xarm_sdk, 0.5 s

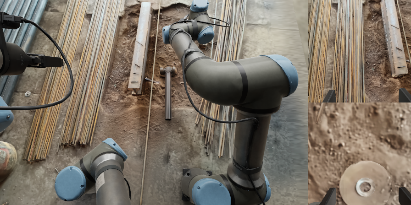R 762 -195 -10, 0 0 -100, 87 -50 0, 88. L 374 303 419, 48 -2 -88, -1 -100 2, 88. Camera 137 -55 848, 29 5 -96, 8 -100 -2
right.set_servo_cartesian([762.1, -195.0, -10.4, -180.0, 0.2, 60.0])
right.set_gripper_position(850)
left.set_servo_cartesian([373.7, 303.4, 419.2, 178.8, -28.7, -0.2])
left.set_gripper_position(850)

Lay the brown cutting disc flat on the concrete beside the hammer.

right.set_servo_cartesian([761.8, -193.5, -15.0, -179.9, 1.9, 59.9])
right.set_gripper_position(847)
